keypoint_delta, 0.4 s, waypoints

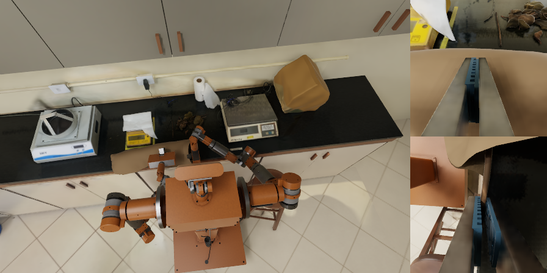R -93 1357 569, 0 100 0, -16 0 99, 5. L -301 1281 606, -11 56 82, 99 0 14, 0. Camera 1369, -2 88 48, 100 2 0

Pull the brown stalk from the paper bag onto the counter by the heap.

R575492525498500506499500497 L500500500500500499500500499
